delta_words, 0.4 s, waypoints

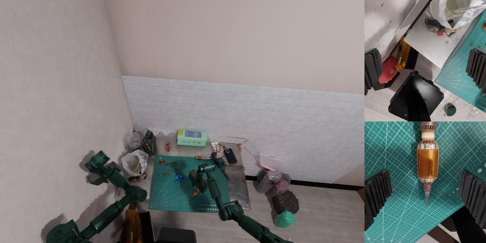R 155 1267 532, 1 100 0, 66 0 -75, 65. L -398 1021 493, 4 95 30, 82 -21 54, 80. Camera 1364, 3 72 70, 100 -4 0

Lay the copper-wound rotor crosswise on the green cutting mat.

R right 3 down 65 near 1 tipaway 0 close 1 L right 0
